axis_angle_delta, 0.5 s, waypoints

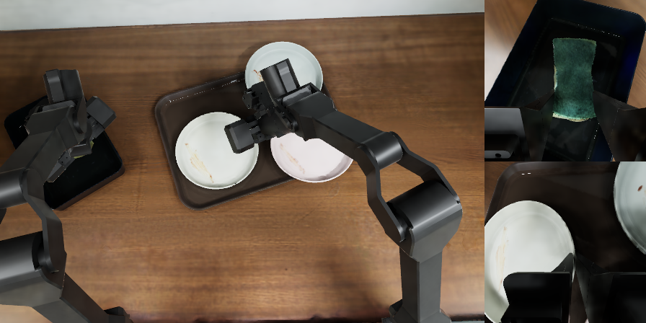R 436 6 28, 28 46 -84, 48 -83 -29, 1. L 408 394 60, 27 44 -86, 79 -61 -7, 39. Camera 67 26 791, 36 1 -93, -4 -100 -2

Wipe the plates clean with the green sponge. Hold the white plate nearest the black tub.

right position: -0.1 -0.2 0.0; rotation: -0.01 0.09 1.00 3.3; gripper: 0.0
left position: -0.9 -7.8 3.4; rotation: 0.01 -0.02 -1.00 31.4; gripper: 2.9
